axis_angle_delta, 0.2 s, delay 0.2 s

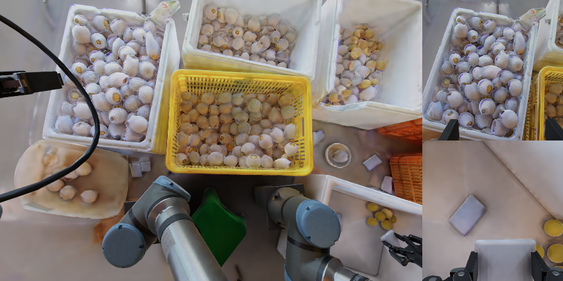R -199 -734 231, 22 10 -97, 44 -90 0, 56. L 375 333 721, 47 -1 -88, 1 -100 1, 88. Camera 198 42 1071, 11 -5 -99, -9 -99 4

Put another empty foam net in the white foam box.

right position: -2.9 1.9 -12.5; rotation: -0.01 0.05 -1.00 31.4; gripper: 1.6
